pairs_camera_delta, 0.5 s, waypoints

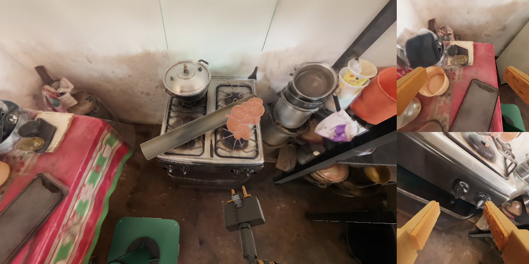R 175 257 720, 5 -55 84, 85 -42 -33, 41. L -898 117 410, 4 -40 92, 100 4 -3, 72. Camera 867, -2 -44 -90

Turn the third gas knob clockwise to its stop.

R: position x=+3 y=+4 z=+77 rotation rx=+30.9 ry=-5.7 rz=+5.4 grip=-1 | L: position x=+0 y=+0 z=+0
